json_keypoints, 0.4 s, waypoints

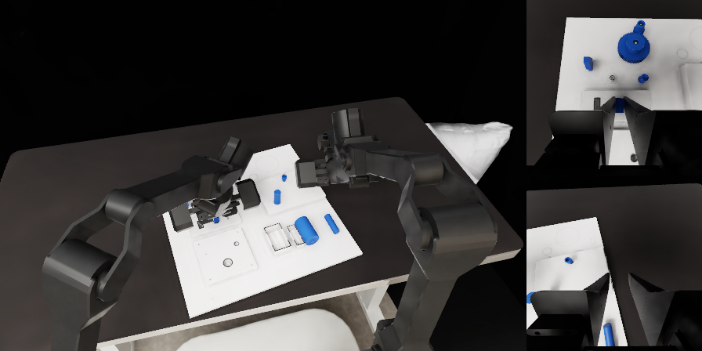R 434 -298 74, 61 -7 -79, -11 -99 0, 28. L 415 -16 39, 46 6 -89, 15 -99 1, 9. Camera -122 -4 708, 67 -16 -72, -23 -97 0
{"right": {"points": [361.3, -289.5, 168.3, 437.2, -274.5, 73.5, 431.7, -322.2, 73.6]}, "left": {"points": [359.8, -22.4, 145.8, 417.3, -30.0, 39.7, 413.0, -1.1, 39.3]}}

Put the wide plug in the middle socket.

{"right": {"points": [361.2, -290.0, 168.3, 437.2, -274.7, 73.5, 431.4, -322.9, 73.5]}, "left": {"points": [359.9, -24.1, 140.8, 416.7, -25.5, 34.6, 413.6, -5.8, 34.6]}}
